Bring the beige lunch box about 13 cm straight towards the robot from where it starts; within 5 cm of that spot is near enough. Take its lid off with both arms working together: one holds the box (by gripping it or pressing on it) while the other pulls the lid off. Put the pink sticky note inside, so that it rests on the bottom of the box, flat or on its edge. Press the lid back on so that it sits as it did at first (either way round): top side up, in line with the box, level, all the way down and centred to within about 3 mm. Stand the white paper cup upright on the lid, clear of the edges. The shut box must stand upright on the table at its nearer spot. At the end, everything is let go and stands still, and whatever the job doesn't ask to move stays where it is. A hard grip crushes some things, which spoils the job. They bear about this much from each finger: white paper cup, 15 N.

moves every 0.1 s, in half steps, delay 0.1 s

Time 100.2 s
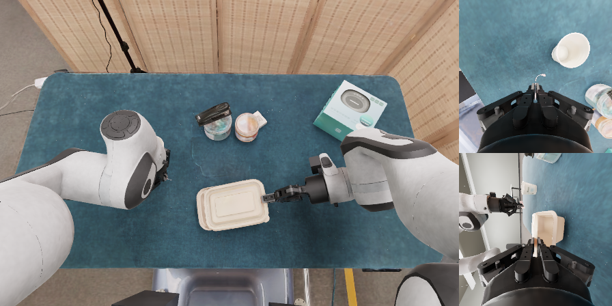C568 R528684290406533489533594504007e566563237 L455689308500600500535500594003e439551222

R520508503497500526493
R539510508499500524493
R547502509499500514493
R548500507498500509493
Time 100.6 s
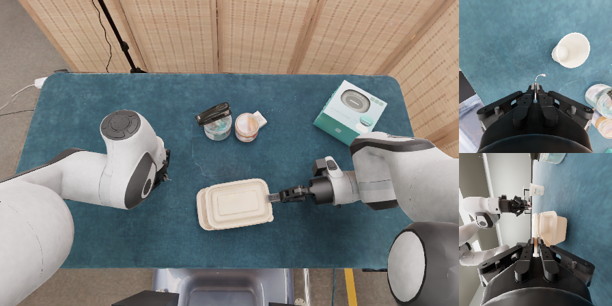C568 R535685291402517489517599502007e570569244 L455689308500600500535500594003e439551222

R523500503
R504498501
R496504499
hold
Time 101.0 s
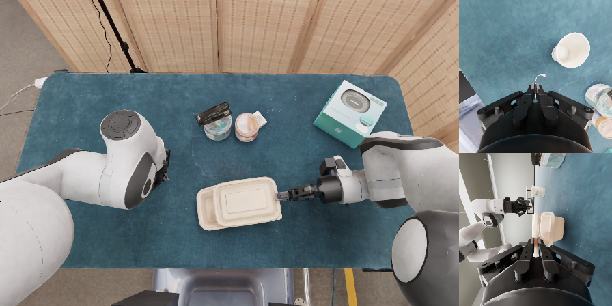C568 R538685291402516489516599502007e573572246 L455689308500600500535500594003e439551222

hold
hold
hold
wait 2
R526500503 L517500491500506500497
